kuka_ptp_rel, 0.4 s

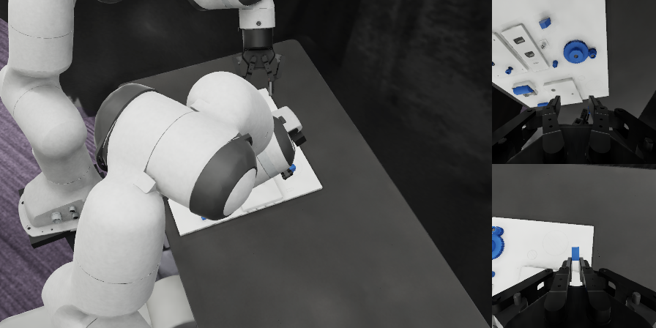R joints 18 20 14 -132 -61 164 39, 478 72 89, 38 3 -92, 6 -100 -1, 11. L joints 14 19 2 -116 -31 109 -82, 509 283 157, -20 -56 -81, 94 -34 0, 44. Camera 86 -585 1140, 24 54 -80, 91 -41 0

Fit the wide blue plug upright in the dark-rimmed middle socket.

R: PTP_REL {A1 -11.48, A2 3.27, A3 13.02, A4 2.62, A5 12.46, A6 -0.55, A7 -38.02}
R: GRIP(0.0)
